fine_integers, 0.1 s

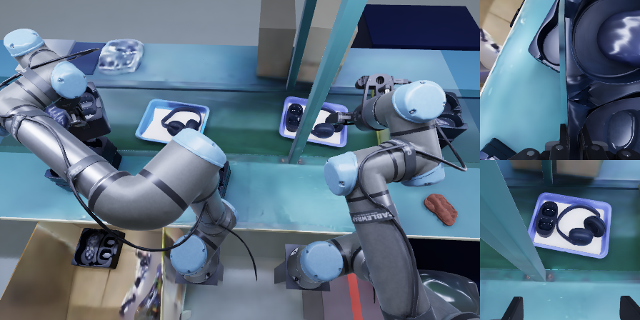R 372 -266 447, 51 2 -86, 2 -100 0, 88. L 383 591 373, -4 10 -99, 89 46 1, 12. Camera -96 33 1068, 46 3 -89, 5 -100 -1
37215,-26588,44713,-30213,-335,-8220,8759,38341,59077,37271,-15880,-26075,-928,1173

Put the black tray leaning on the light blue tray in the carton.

37216,-26592,44715,-30214,-335,-8222,8760,33424,60485,40489,-13989,-27613,-406,13
